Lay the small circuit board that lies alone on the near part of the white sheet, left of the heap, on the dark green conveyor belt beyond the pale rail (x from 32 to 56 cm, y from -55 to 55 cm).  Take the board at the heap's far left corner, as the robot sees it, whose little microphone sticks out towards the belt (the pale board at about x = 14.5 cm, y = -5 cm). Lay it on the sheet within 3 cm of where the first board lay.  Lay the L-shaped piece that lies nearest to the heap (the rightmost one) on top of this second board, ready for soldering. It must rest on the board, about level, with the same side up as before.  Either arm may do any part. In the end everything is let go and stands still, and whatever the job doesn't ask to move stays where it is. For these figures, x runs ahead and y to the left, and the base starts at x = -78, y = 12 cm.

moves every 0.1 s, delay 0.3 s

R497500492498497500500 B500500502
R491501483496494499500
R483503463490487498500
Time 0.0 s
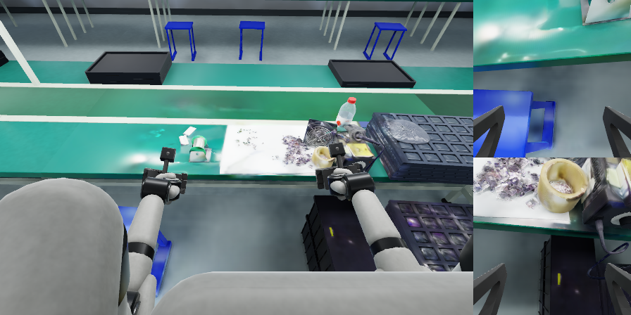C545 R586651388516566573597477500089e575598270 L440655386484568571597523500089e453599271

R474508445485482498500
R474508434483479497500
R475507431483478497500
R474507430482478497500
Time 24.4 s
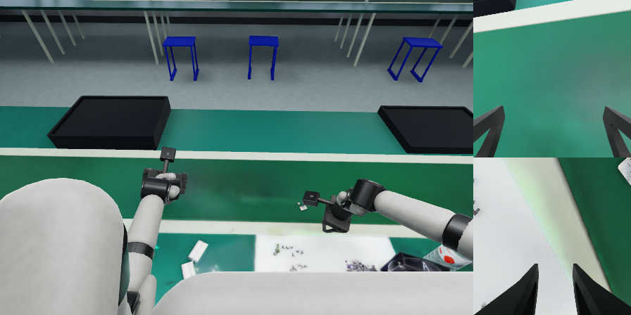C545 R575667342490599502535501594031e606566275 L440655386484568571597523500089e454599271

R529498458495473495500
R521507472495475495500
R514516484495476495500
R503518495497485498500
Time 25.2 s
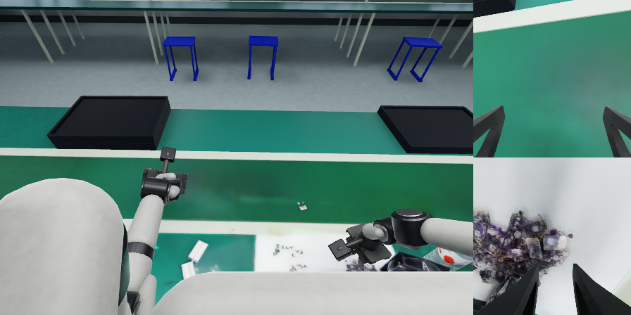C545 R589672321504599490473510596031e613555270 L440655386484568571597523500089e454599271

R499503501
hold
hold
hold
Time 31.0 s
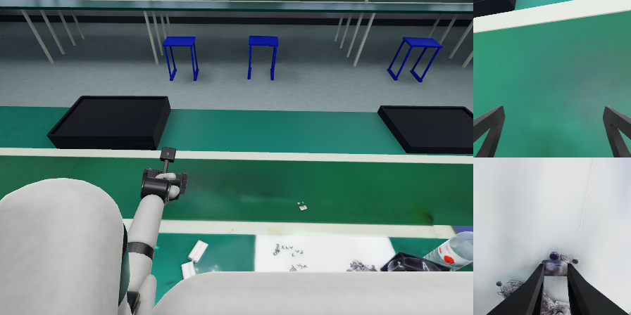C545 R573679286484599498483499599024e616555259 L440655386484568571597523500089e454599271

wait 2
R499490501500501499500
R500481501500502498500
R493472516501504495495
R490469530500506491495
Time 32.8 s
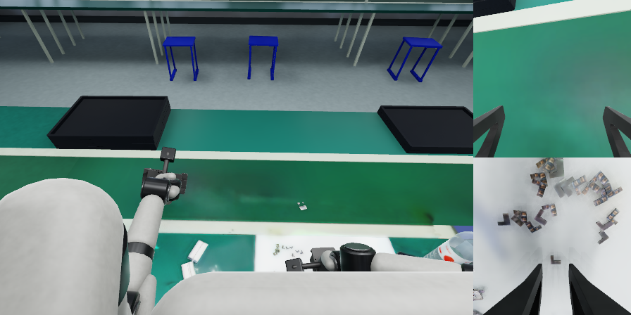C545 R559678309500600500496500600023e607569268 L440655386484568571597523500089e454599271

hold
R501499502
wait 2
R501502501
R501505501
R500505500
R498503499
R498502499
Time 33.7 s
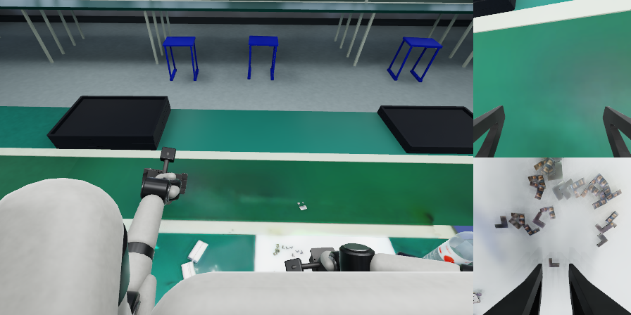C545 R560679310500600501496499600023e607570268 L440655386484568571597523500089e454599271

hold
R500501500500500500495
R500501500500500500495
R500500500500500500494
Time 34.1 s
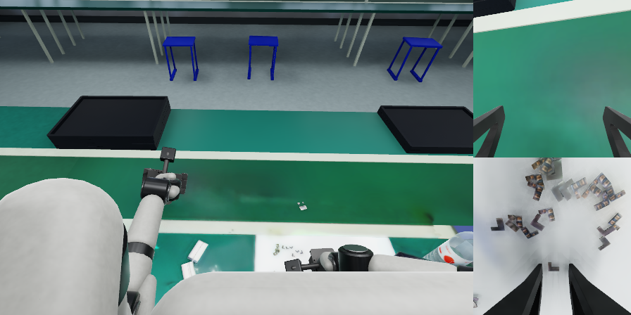C545 R560679310500600501496499600023e606570268 L440655386484568571597523500089e454599271

R499500500500500500494
R499500500500500500495
R499500501500500500495
R500500501500500500495
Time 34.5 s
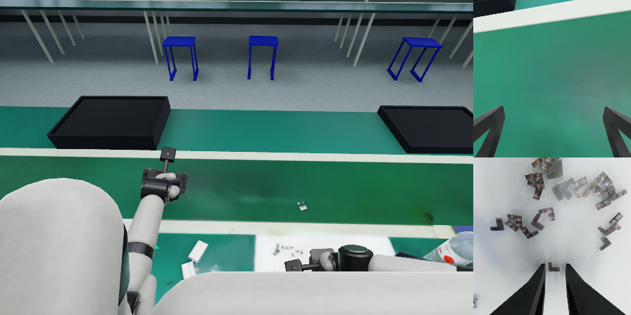C545 R560680310500600501496499600015e606571268 L440655386484568571597523500089e454599271

R500500502501500500495
R500499502
R500498503
R500498503
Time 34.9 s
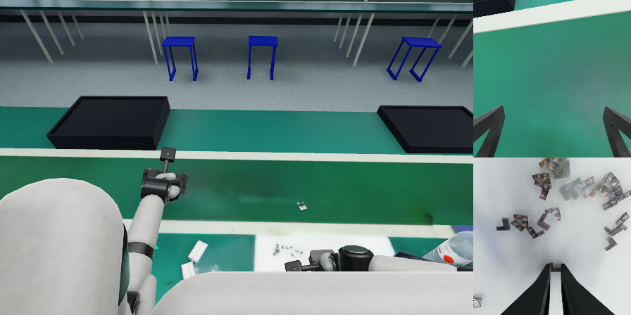C545 R560680309500600500496500600008e606570268 L440655386484568571597523500089e454599271

R501499503
R501499503
R501499503
R500498503
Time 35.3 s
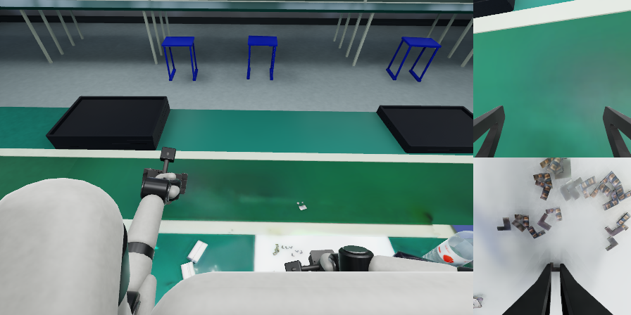C545 R559679309500600500496500600008e607569267 L440655386484568571597523500089e454599271

R501498503
R501499503
R501499503
R501498503
R500498503
R501499503
R501499503
R501499503
R500498503
R500498503
R501491503501500500495
R501485502501500500495
R510477487500500500495
R521474471499501499507
R532485453498501498500
R536497447498501498500
R530505448497501499500
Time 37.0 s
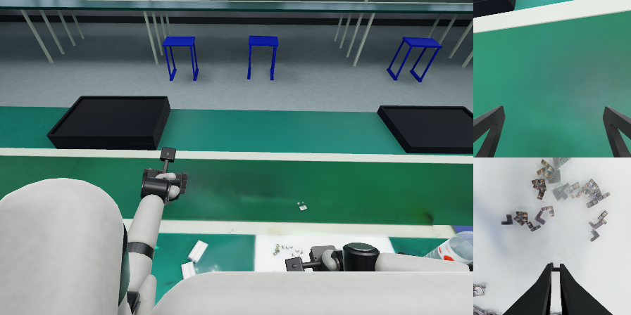C545 R560671306498600503495497600007e610564265 L440655386484568571597523500089e454599271

R524507454497501499500
R512507475
R504509486
R501506493
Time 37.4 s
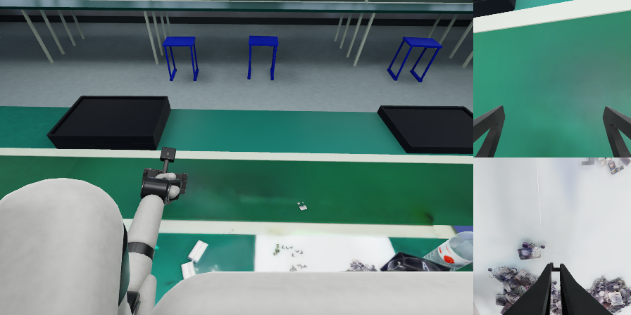C545 R573672290501600503496497600008e616556259 L440655386484568571597523500089e454599271

R500503495
R499500499
R499500499
hold
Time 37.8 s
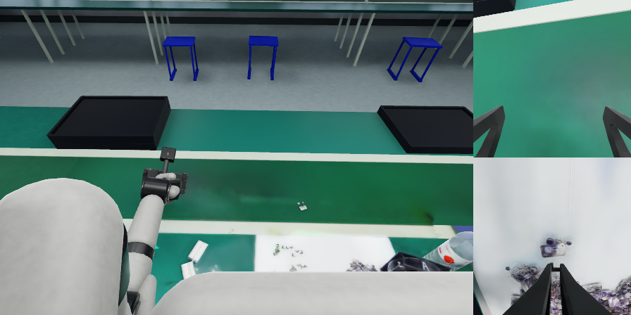C545 R573674286501600502495498600008e616556258 L440655386484568571597523500089e454599271

hold
hold
R500503500
R501507500
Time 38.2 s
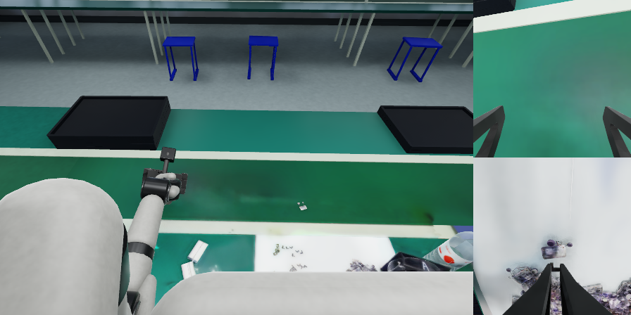C545 R573674286500600502496498600008e616556258 L440655386484568571597523500089e454599271

R500509499
R500509498
R499506499
R500504500
R500503500
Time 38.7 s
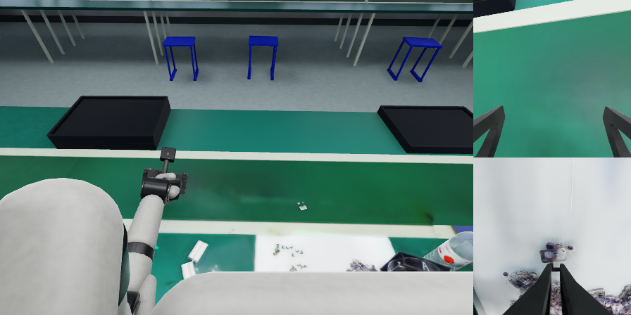C545 R574677286500600501496499600008e615558258 L440655386484568571597523500089e454599271

R500504500
R500502500
hold
hold
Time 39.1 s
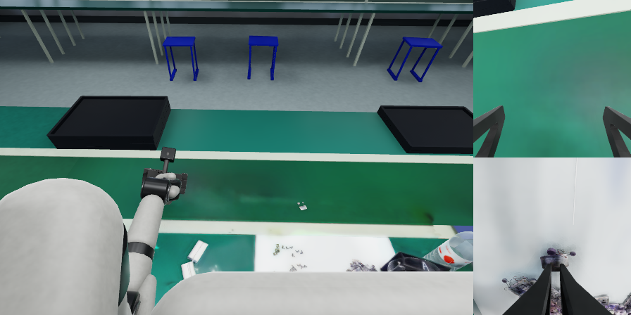C545 R574678286500600501496499600008e615559258 L440655386484568571597523500089e454599271

hold
R500500500500499500514
R500500500500500500510
R501500500500500500506
hold
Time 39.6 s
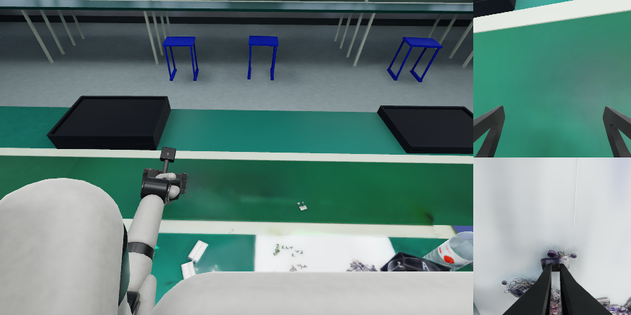C545 R573679286500600501496499600011e615559258 L440655386484568571597523500089e454599271

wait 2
R500495499
R500489499
R501477497500500499533
R502469495499500499533
R504468495500500499521
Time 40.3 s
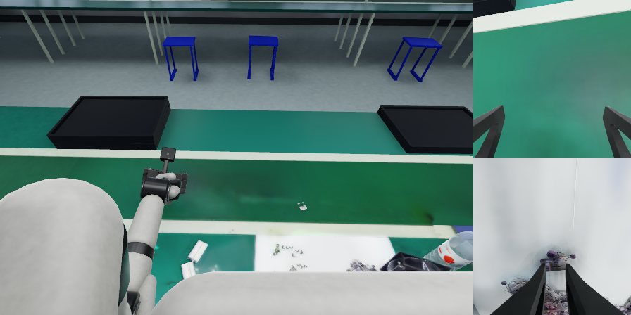C545 R573677286499600502496498600017e616557258 L440655386484568571597523500089e454599271

R506471496
R504480494
R503486497
R502493499
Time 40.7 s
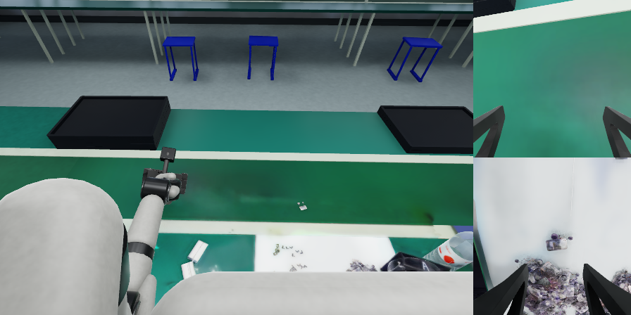C545 R573665284500600502495498600049e618550257 L440655386484568571597523500089e454599271

R502496499
R501498499
R501498499
R501498499
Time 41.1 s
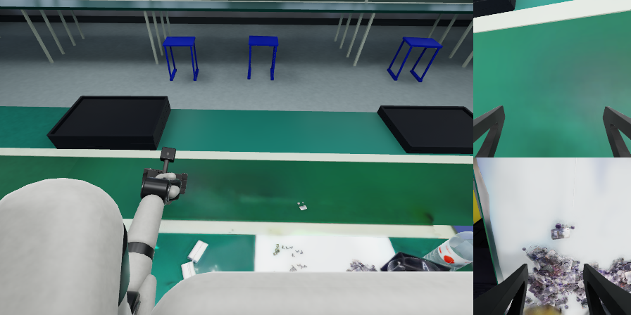C545 R573663284500600502495498600049e619546257 L440655386484568571597523500089e454599271

R501498499
hold
hold
hold
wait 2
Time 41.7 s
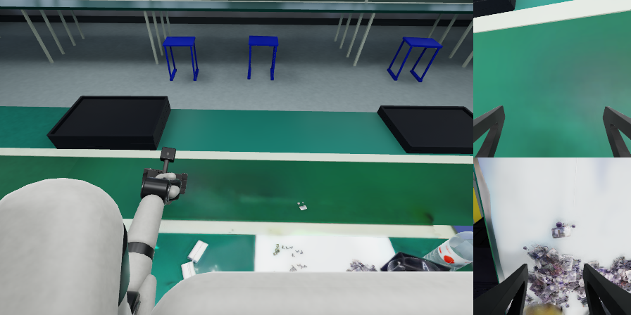C545 R573663283500600502496498600049e619546257 L440655386484568571597523500089e454599271

hold
hold
hold
hold
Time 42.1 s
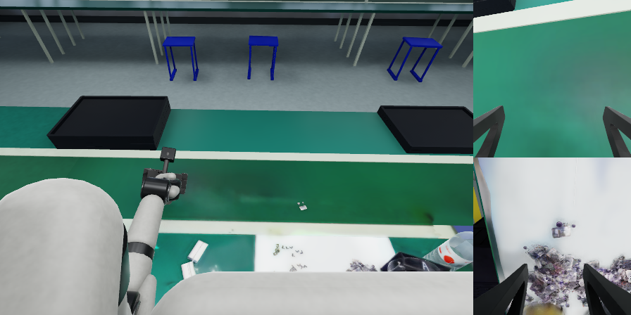C545 R573663283500600502496498600049e619546257 L440655386484568571597523500089e454599271

hold
hold
hold
hold
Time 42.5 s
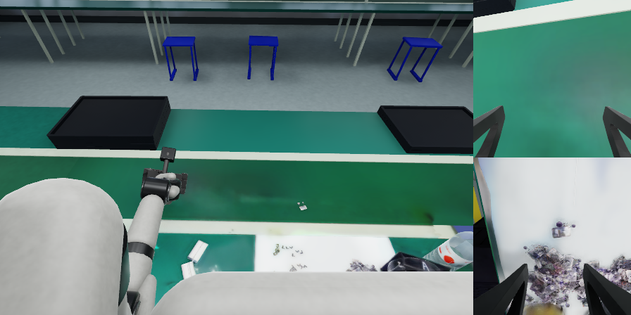C545 R573663283500600502496498600049e619546257 L440655386484568571597523500089e454599271

hold
hold
hold
hold
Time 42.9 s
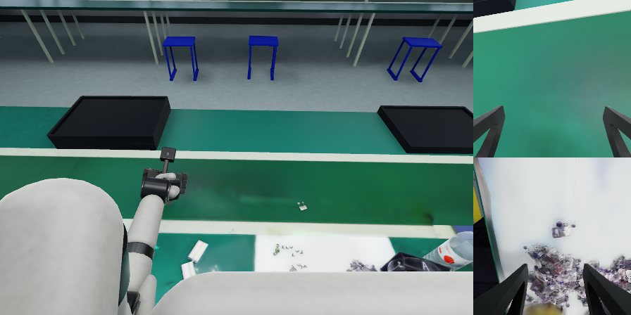C545 R573663283500600502496498600049e619546257 L440655386484568571597523500089e454599271

done
